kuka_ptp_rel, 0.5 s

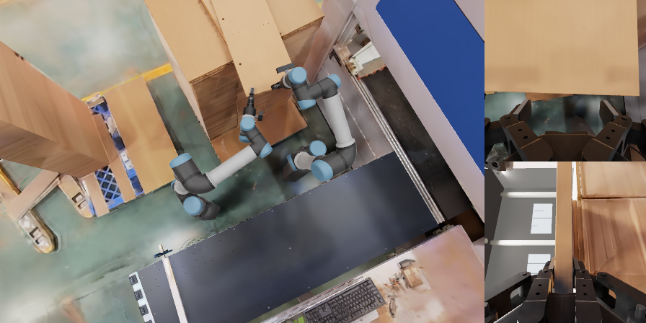R joints -209 -74 70 5 42 -90, -427 155 500, -85 53 -1, 1 -1 -100, 18. L joints -238 -110 80 -80 -93 7, -370 308 560, -34 3 -94, 8 100 0, 85. Camera 196 -194 1941, -18 8 -98, 42 91 0

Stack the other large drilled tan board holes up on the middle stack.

R: PTP_REL {A1 0.47, A2 0.55, A3 -0.71, A4 0.15, A5 0.46, A6 0.00}
R: GRIP(0.1)
L: GRIP(84.9)
